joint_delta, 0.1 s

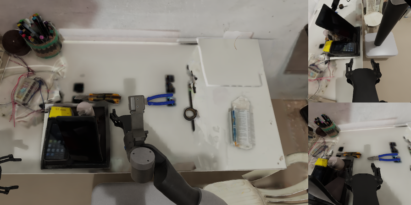R joints 11 10 -53 -115 56 36 -68, 422 35 92, 79 19 -58, 12 -98 -15, 72. L joints -25 109 69 -100 -42 -41 -54, 225 362 95, 10 -71 -70, -99 1 -16, 72. Camera 149 -4 842, 38 -7 -92, -4 -100 7

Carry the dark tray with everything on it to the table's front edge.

done
